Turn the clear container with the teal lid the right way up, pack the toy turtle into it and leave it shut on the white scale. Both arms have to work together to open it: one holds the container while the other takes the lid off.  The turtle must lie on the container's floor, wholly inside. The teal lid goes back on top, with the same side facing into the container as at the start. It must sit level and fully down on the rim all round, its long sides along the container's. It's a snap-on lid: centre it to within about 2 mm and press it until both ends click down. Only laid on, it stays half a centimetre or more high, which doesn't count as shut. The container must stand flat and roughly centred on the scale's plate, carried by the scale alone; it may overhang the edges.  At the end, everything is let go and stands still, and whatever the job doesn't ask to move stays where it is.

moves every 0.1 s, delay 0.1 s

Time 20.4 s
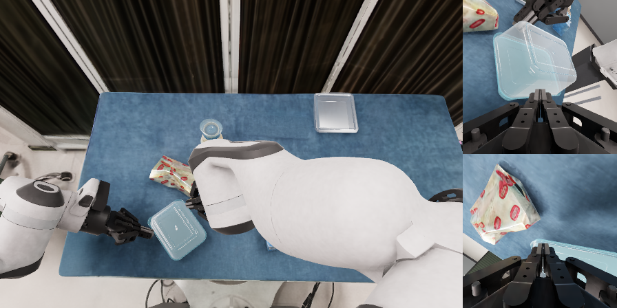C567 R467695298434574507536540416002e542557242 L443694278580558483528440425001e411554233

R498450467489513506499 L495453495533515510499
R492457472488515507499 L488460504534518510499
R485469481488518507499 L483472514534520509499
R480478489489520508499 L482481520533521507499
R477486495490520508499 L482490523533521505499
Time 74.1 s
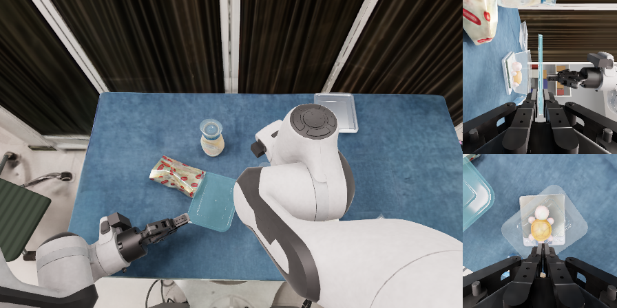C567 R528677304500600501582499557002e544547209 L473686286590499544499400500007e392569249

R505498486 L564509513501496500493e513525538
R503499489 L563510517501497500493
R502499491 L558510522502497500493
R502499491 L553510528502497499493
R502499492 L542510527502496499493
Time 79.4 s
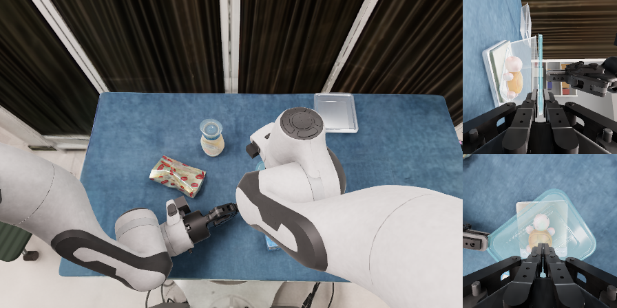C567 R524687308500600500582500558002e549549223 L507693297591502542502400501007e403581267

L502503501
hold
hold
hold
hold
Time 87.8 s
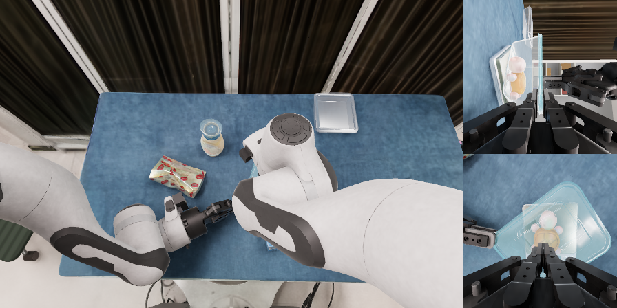C567 R521691307499600499581501558002e550550227 L504694299591502542502400501007e402582268

R500528482495501501499 L501502499
R500527482495501501499 L501502499
R500527482495501501499 L501502499
R500525484495501501499 L501502499500500500516
R500523486496501501499 L501502499500500500516
R500521488496501501499 L499502499500500500515
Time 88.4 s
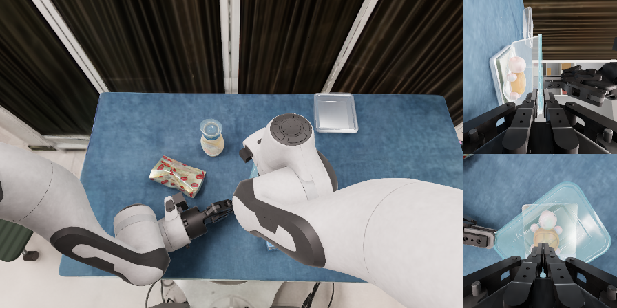C567 R521692307499600499581501558002e551550228 L504694299591502542502400501016e402582268

R500517490497501500499 L499501498501500500506
R500519489497501500499 L492500496
R500521487496501501499 L487500493
R500524484495501501499 L478496488
R500527482495501501499 L470492485
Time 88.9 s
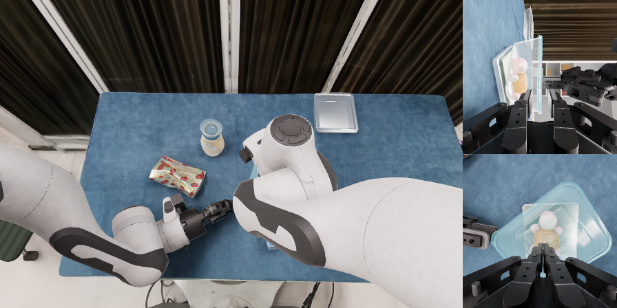C567 R521692307499600499581501558002e551550228 L502695299591501542501400501023e401582267

R500527482495501501499 L464487483501501500528
R500527482495501501499 L461484482501501501528
R500518489497501500499 L465484483500501501524
R500510496499501500499 L470485485499501502515
R500497499500501499499 L480488488499502502507
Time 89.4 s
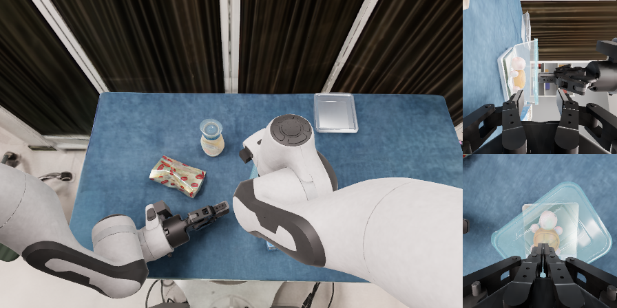C567 R521692307499600499581501558002e550550227 L491692294590500543500400500050e396579262

R500484503502501499499 L489491491
R500467503501501499540 L494493494
R500451502501501499540 L496495495
R501440501501500498540 L497496496
R501436499502500497540 L497496496
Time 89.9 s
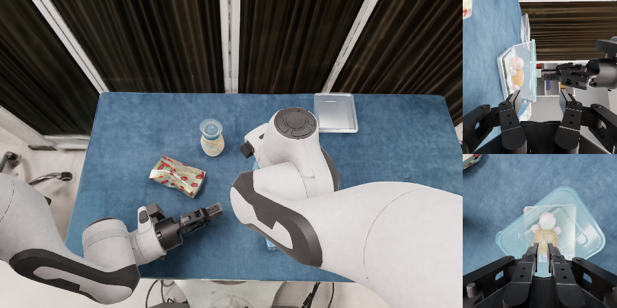C567 R520684308497600499582503557022e548549222 L489691293590500543501400500051e396576259

R501446497502500497540 L497497497
R502457495501500497540 L497497498
R503473494500500498540 L498499499
R503484495500500499537
R503492496499500499529
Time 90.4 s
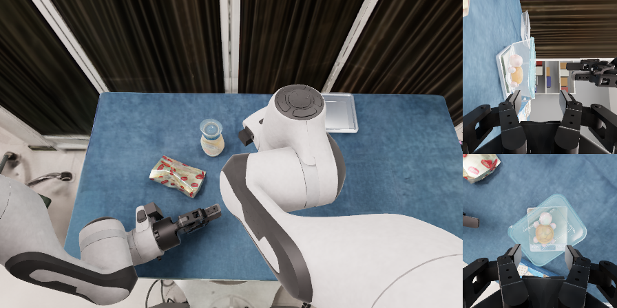C567 R520670309499600501582500557065e544547209 L488689292591502541502400500051e397574258

R502495496499500499520
R502496496499500499511
R501496496
R501495497
R501495498
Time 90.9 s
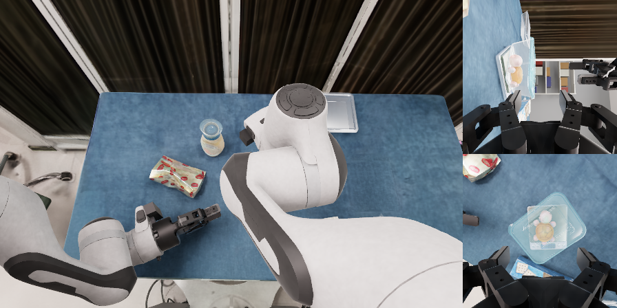C567 R521670308500600500582500557085e544547208 L488689292591501541502400500051e398573257

R501496499 L501502500
R500498500 L500502500
L500502500
hold
hold
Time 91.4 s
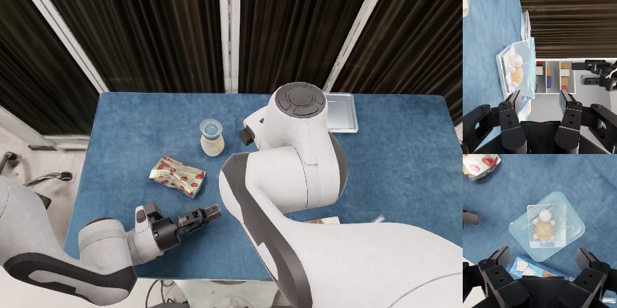C567 R521668308500600500582500557085e543547207 L488690292591502541502400501051e397573257

hold
hold
hold
hold
hold
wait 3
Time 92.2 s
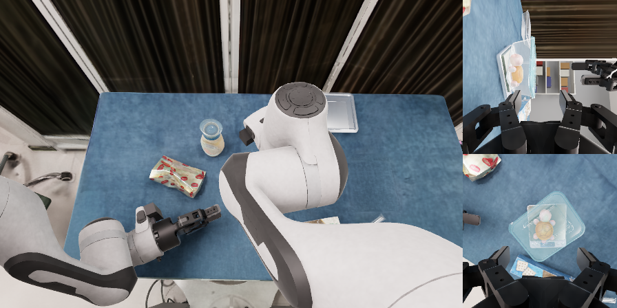C567 R521668308500600500582500557085e543547207 L488690291591502541501400501051e397574258

hold
hold
hold
hold
hold
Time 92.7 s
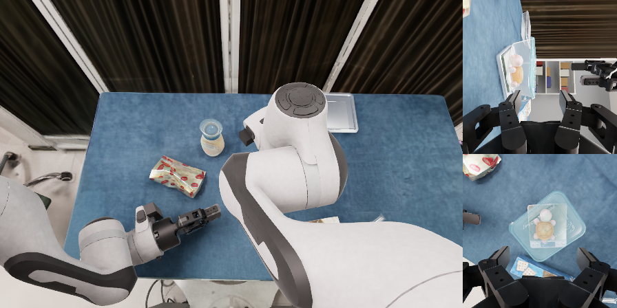C567 R521669308500600500582500557085e543547207 L488690292591502541502400501051e397574257

done
